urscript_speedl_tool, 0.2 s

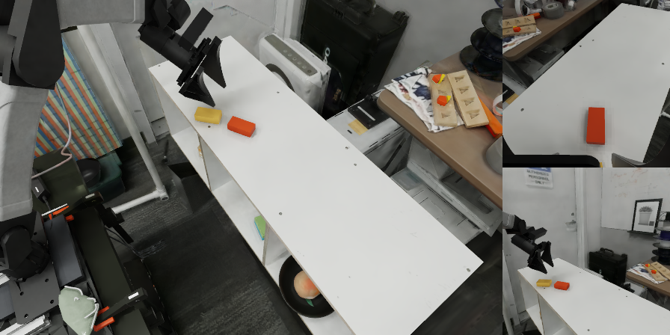R -84 505 552, 79 56 -26, -36 8 -93, 61. Camera 897, 0 83 56, 100 0 0

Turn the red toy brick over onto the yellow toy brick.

speedl(in_tool([-0.008, 0.009, 0.051, -0.11, 0.09, -0.06]), a=5)
rq_move(45)
